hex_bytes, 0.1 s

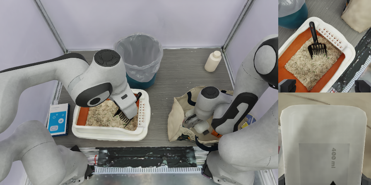R 305 924 340, 7 99 -10, 89 -2 46, 66. L -99 636 322, -1 100 2, 61 2 -79, 78. Camera 956, -2 86 50, 100 3 0

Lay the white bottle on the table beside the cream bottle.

8038048008007FF7F346D800800800800800800000
